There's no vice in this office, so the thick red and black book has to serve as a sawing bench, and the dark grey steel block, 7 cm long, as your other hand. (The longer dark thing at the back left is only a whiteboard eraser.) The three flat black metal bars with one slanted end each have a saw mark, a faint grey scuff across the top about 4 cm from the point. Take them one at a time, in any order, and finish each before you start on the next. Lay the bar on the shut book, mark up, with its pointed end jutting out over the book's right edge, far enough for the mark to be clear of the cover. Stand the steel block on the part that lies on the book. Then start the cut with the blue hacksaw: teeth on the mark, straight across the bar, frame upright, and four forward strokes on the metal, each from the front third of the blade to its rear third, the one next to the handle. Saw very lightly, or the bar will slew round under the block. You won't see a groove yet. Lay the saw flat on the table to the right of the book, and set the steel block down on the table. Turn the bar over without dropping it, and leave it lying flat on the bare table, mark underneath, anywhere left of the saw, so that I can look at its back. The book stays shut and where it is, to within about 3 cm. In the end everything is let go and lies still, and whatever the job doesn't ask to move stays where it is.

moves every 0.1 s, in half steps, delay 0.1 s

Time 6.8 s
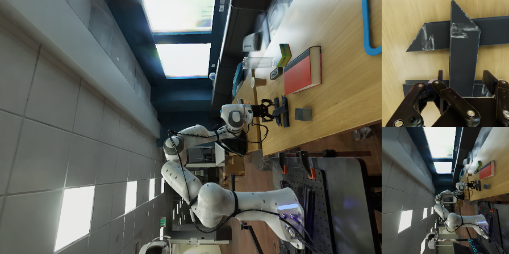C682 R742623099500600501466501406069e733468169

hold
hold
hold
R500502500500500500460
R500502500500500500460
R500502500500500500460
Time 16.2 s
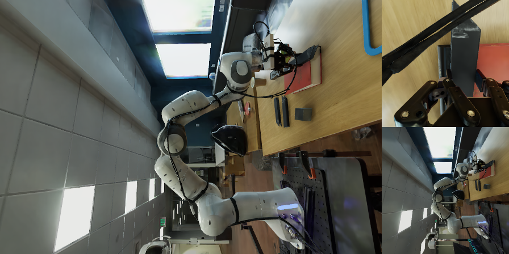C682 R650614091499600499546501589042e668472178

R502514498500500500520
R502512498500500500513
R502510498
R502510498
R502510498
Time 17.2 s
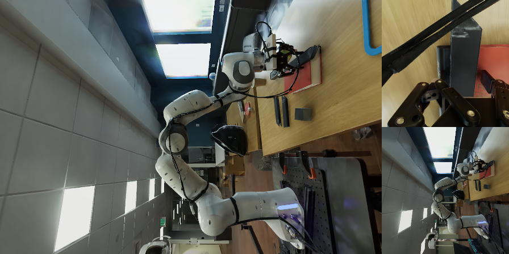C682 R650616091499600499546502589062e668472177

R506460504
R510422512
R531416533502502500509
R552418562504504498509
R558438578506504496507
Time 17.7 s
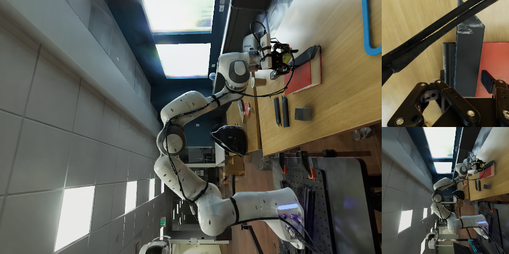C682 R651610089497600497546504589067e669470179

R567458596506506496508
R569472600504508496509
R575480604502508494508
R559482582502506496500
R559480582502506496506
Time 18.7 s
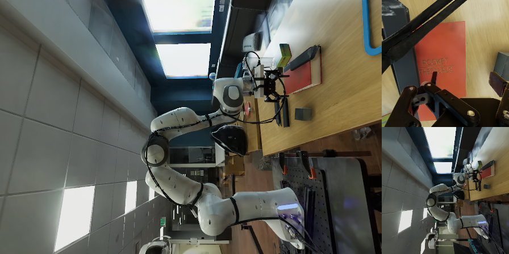C682 R671606111500600500552500586086e677454187

R567482590500506502500
R550482575
R550480579502504502500
R548480581502506502500
R555484588500506502500
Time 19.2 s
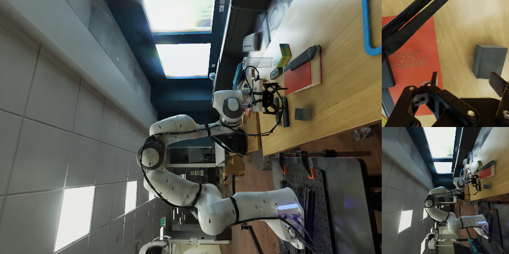C682 R682606121501600500554500584086e682450189

R557506586
R553528582500504502500
R536526563
R521544541
R507554522
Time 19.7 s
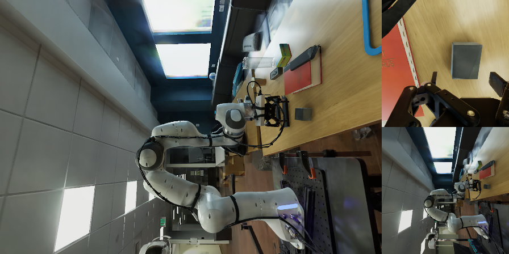C682 R691610132500600500556500583086e687449188

R502564512
R502560506
R502556502
R500546500
R500538500
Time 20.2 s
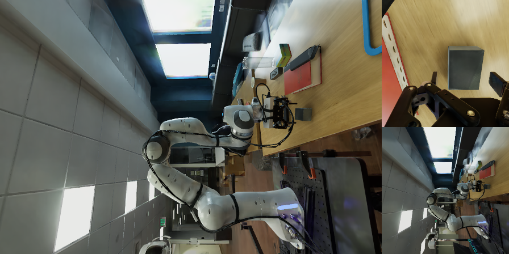C682 R692619134500600500557500582086e688455181

R500532502
R500526502
R502524504
R502518504
R502510510
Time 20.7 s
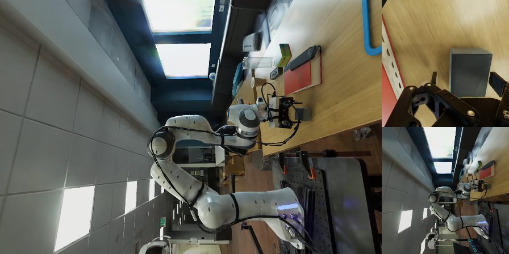C682 R691625133500600500557500582086e688459176

R504502514
R504498514
R504496512
R504496512
R504496512
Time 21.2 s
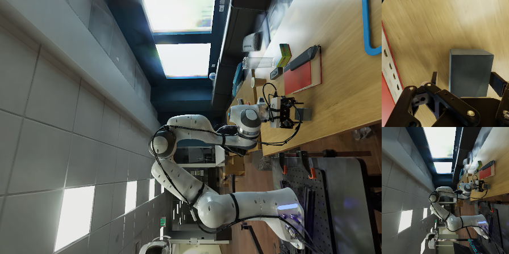C682 R692626133500600500557500582086e689460175

R502496512
R502496512
R502496512
R502496510
R502496508
R500494504
R498494502
R498494500
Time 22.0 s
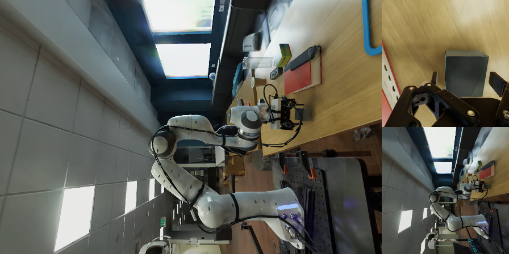C682 R692626135501600500557500582086e689460175

R498494498
R498496500
hold
hold
hold
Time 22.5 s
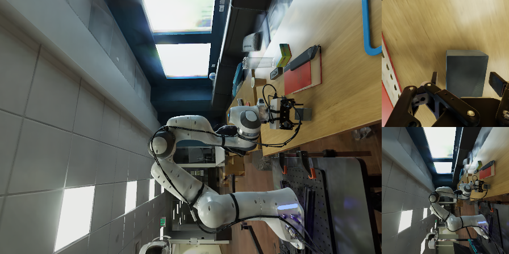C682 R692625135500600499557500582086e689460176

hold
hold
R500500500502500500460
R500500500502500500460
R500500500502500500460
R500500500502500500460
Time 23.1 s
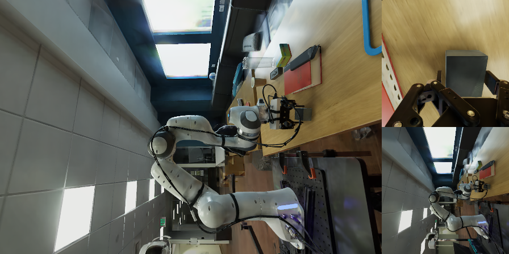C682 R692625135500600500557500582067e689459176

R500500500502500500460
R500500500502500500460
R500500500502500500460
R500500500500500500460
hold
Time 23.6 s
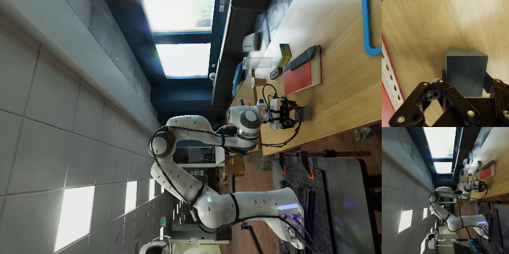C682 R692625135500600500557500582059e688459176

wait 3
R500456500
R500410500
R498368498
R490330490
R482354491494500504490
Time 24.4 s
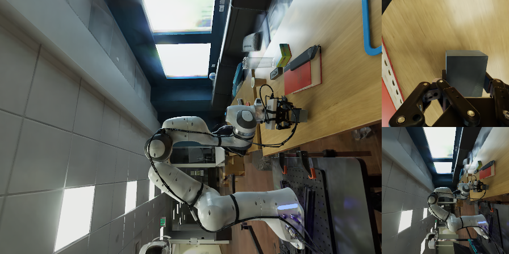C682 R694617135503600503558496582059e686454183

R468364485494498508490
R463378479494496506490
R455398459494494504490
R442412438494494504490
R442432438494494504490
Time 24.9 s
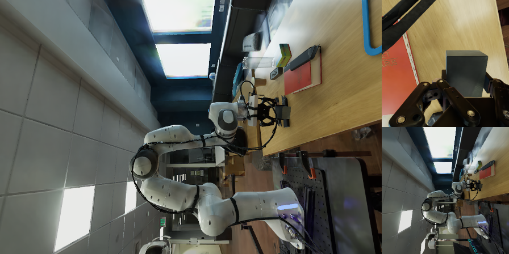C682 R688599132501600503556497582059e686443197

R438448422494494504490
R435462412492494502490
R433468402492494500490
R431478394492494500490
R427484390494494498490
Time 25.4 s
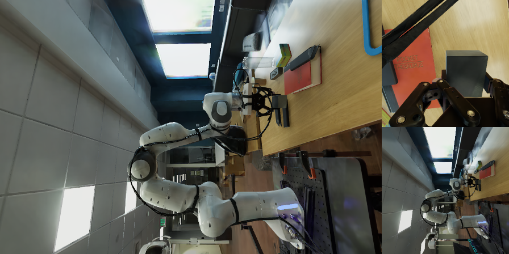C682 R678595124499600502554499584059e684443199

R425488386494494498490
R425492386494494498490
R423494386494492500490
R423496386494492500490
R443492410494494500490
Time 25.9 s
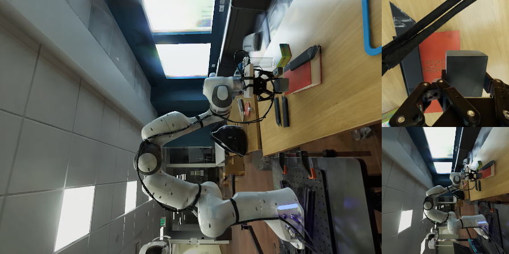C682 R666595111499600502551499586059e677449193

R443494408494494500490
R443496410494494502490
R439494410494492502490
R445492416494494502490
R456502429496494504490
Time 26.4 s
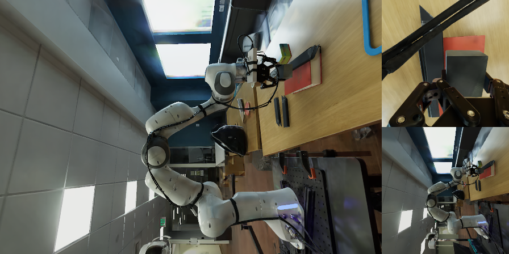C682 R657598100501600501550499587059e672456188

R468510441496494504490
R478514451496494504490
R485514454496496504490
R485508456496496504490
R485502456494496504490
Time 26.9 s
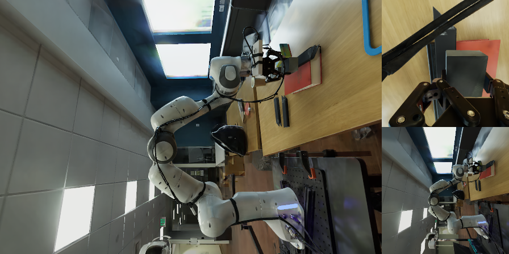C682 R653603096501600502549498587059e669462185

R485498456494496504490
R483496459494496506490
R483496459494496506490
R485492460494496506490
R487488460492496504490
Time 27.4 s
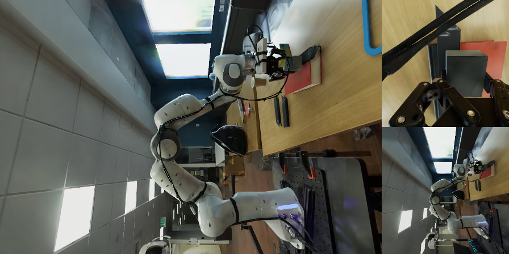C682 R652606095501600502549498587059e668465183

R489484462492496504490
R489480462492496504490
R489480462492496506490
R489480462492496506490
R491482468494496504490
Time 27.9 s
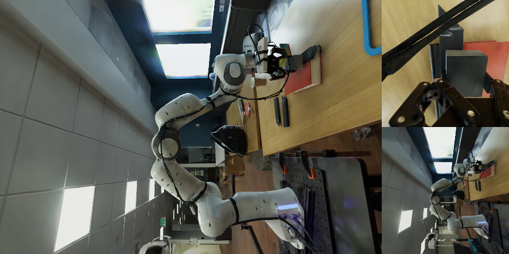C682 R652607094501600502548498588059e668466182

R495486478496498504490
R498492490
hold
R500500504
R500500506
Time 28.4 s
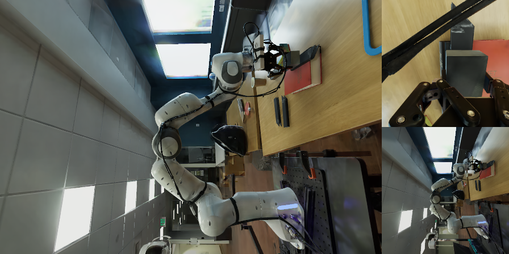C682 R651605090498600499547501588059e669466181

R500500504
R502500504
R504500504
R504498504
R504498504
R504498502
R504498502
R502498502
hold
R502504502
R502510502
R500514502
R500518502500500498490
R498522500
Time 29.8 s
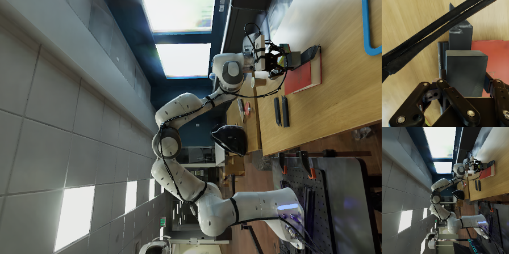C682 R651605091499600499547501588059e669466181

R496526498
R496524496
R496520494
R496516494
R496512492
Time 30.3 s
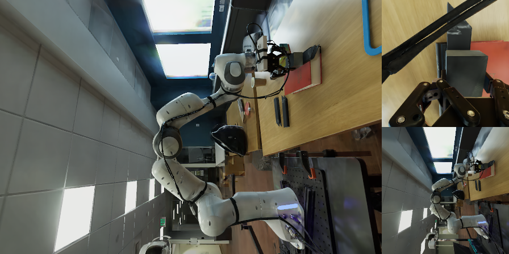C682 R651607092499600500547501588059e668467181

R496510492
R496510492
R496510492
R496510492
R496506492
R496504494
R498500496
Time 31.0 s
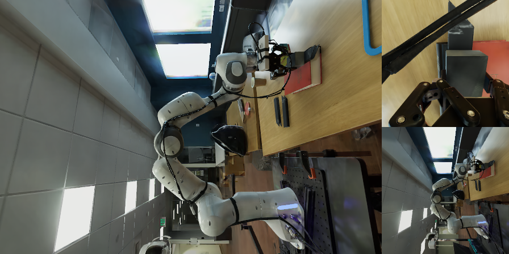C682 R651609091500600499547501588059e668468180

hold
hold
hold
hold
R500500502500498502529
R500500504500498502529
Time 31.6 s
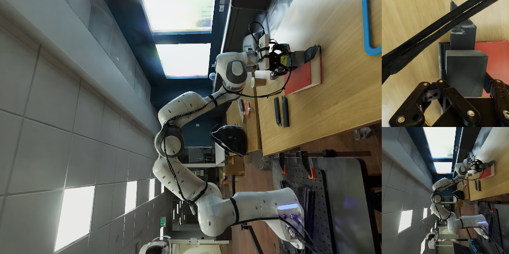C682 R651609090500600499547501588059e668469180

R500500504500498502529
R502504508502500500522
R509518518504500498513
R509524522
R509524520
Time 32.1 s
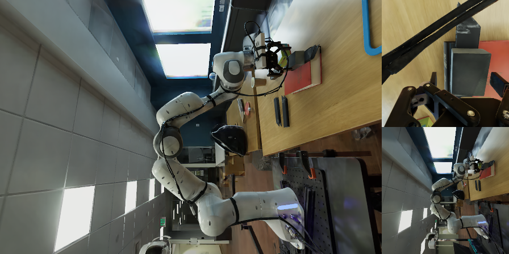C682 R650606088498600497546503589088e669468180

R504520514
R500512506
R498506500
hold
R498498496
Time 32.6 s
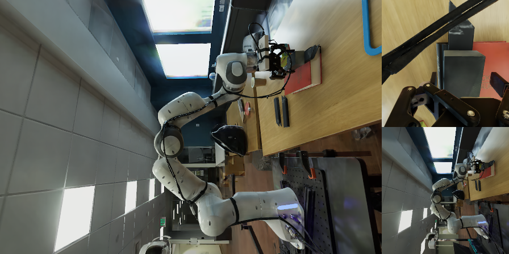C682 R651609091499600500546501589088e668468180

R498498496
R496456496
R496414498498504500500
R490398506496514498500
R487396518496524498500
R483426537494536496494
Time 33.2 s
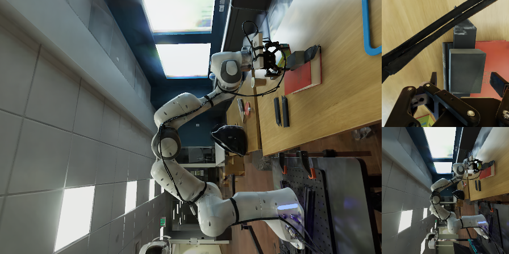C682 R648599088498600497550504587088e669464183

R484458551494546494494
R486482554492552492491
R482492551488556492500
R479494547488558492493
R477492545486558494500
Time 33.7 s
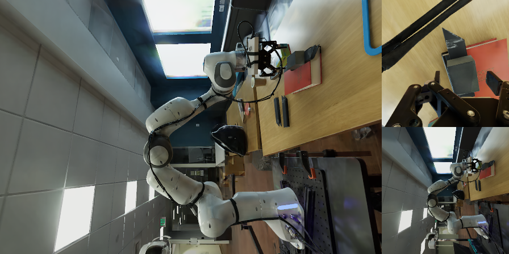C682 R643595094499600493570505571078e669459188

R477488543486558494494
R475486543486558494500
R475484545486558494493
R475484545486558494500
R475486545488558496493
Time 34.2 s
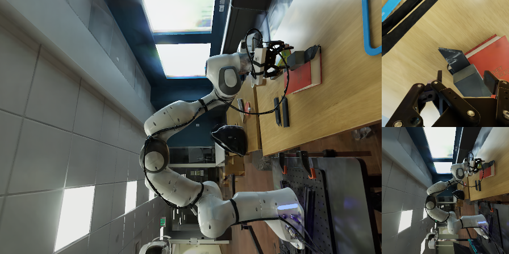C682 R635595101499599485592507539067e669456192

R475486545488558496500
R475486545488558496494
R475486543486558496500
R473484543486558496493
R473486543486558496500
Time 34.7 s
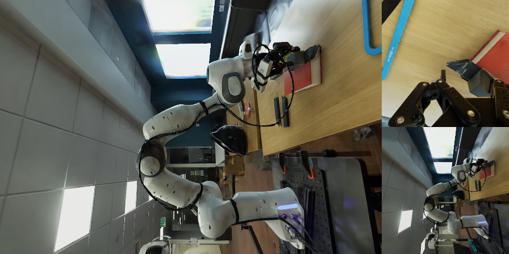C682 R629596107495598480599506509060e669454194

R473486543488560496494
R475486543488560496500
R475488541488558498495
R477488539488558498500
R477492539488558502500
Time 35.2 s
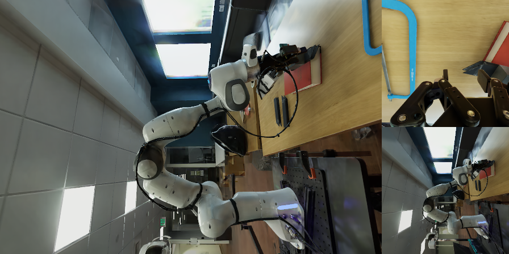C682 R622596113490596476596504474053e670453195

R475494539488558504500
R475498541490558506500
R475502539490558508500
R475506539492558510500
R473510537492558510500
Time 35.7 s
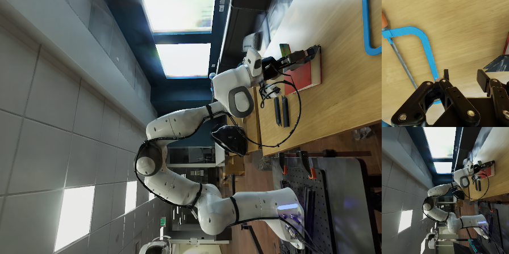C682 R615597120478595476582504442052e675453190

R471516535492558512500
R467520535492558512500
R463522537492558514500
R461522537492558514500
R459522537492558514500
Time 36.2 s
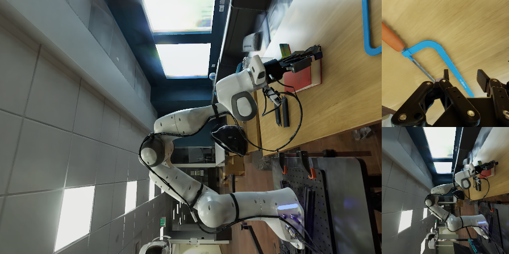C682 R610599126465592483557506418052e686456180

R457522535492556516500
R453520531492556516500
R451522531494556516500
R451522531494558516500
R453524533494558516500
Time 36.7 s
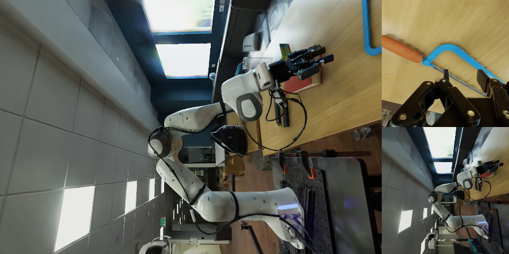C682 R603603133455589494525506403052e696464170

R455524531496558514500
R455524533496558514500
R453524533496558514500
R453524533494558516500
R453528533494556516500
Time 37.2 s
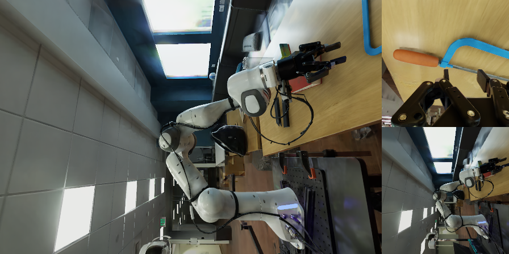C682 R597606139449586509490504401052e706477162

R453532533496554516500
R459554521498540512500
R466566509498526508500
R472574503498516506500
R478562503498512504500
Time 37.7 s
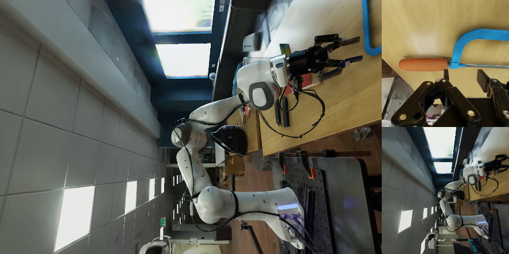C682 R591615143446582521466502406052e710492156

R484558502496510500500
R488550502496508498500
R492544500496506498500
R492538500496506498500
R494534502494506498500
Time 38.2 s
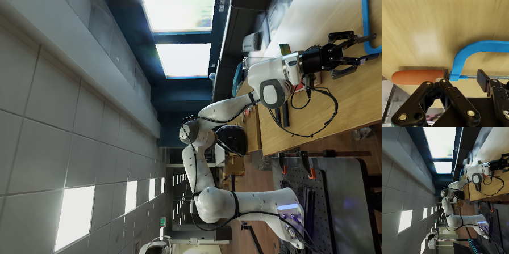C682 R589622143446581522465502406052e709500155

R494532502494506498500
R498524506494506498500
R502514510494506498500
R506508512494506498500
R504506510494506498500
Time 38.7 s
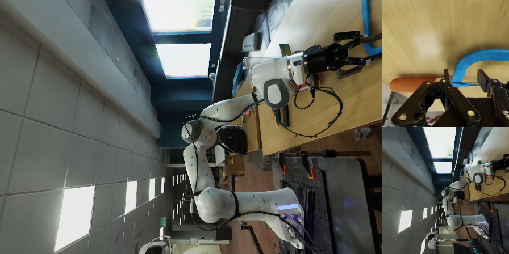C682 R590626143446581523464503407052e708502154

R504504510494506498500
R502502510494506500500
R502502510494506500500
R502502510494506500500
R502502510494504500500
R502502508
R502502506
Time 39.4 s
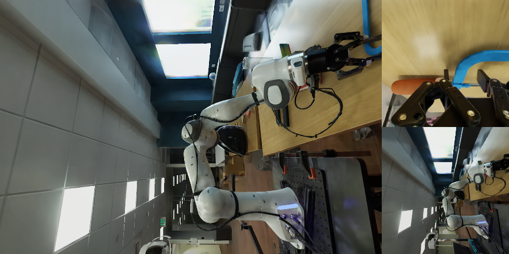C682 R590626144446581522463501407052e708502154

hold
hold
hold
R502496498
R502496498
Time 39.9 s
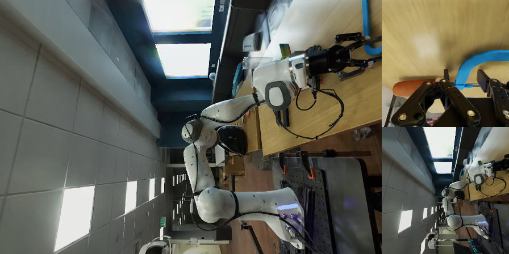C682 R590626145446581522462500407052e708502154

hold
hold
hold
hold
hold
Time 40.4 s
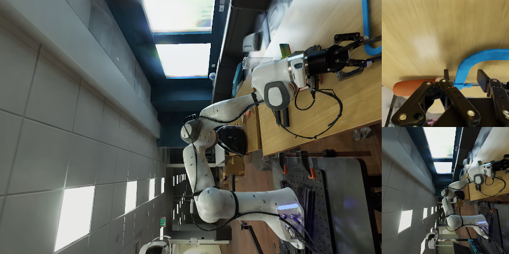C682 R590626144447582521462499407052e707501154

hold
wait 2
R496502500
R492504502
R492504502500500500460
R494504500500500500460
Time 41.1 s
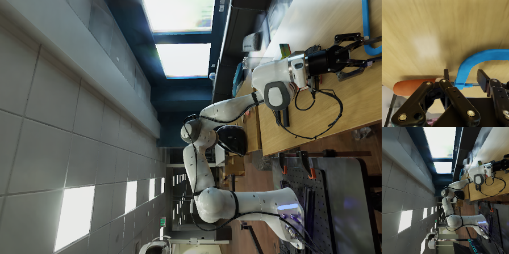C682 R590626145447582522462500407049e707501154

R496502498500500500460
R496502494500500500462
R498502494500500500472
R498502496500500500480
R498502496500500500480
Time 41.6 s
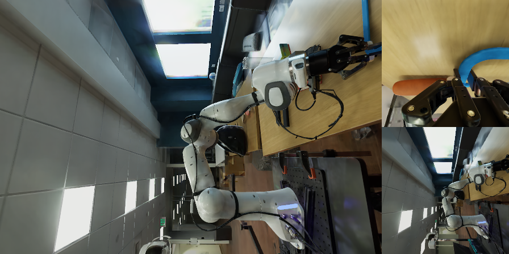C682 R590626145447582522462500407020e704499155

R498502496500500500480
R498502496
R498502496
R498502496
R498502496
R498494496496500484490
R498486496489500470490
R498478498483500457490
R500470498478500447490
R502460498476500443490
R504454498476500441490
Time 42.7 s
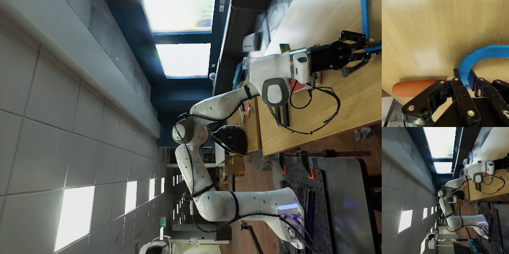C682 R588625145462591516462500407020e692490159

R508452500476500443490
R512452500478500445490
R520450497478500447490
R524450493478498449490
R538440489478498449490
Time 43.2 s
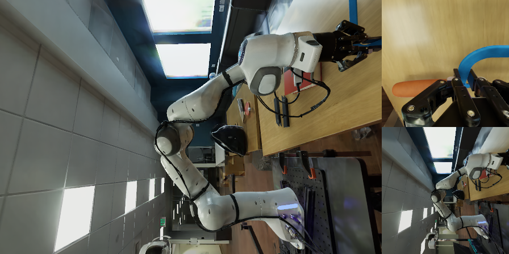C682 R586617146499600501462500408020e670474175

R550432484478498449490
R567414480478500447490
R583400475478500447490
R601392469478500447490
R615390465478500447490
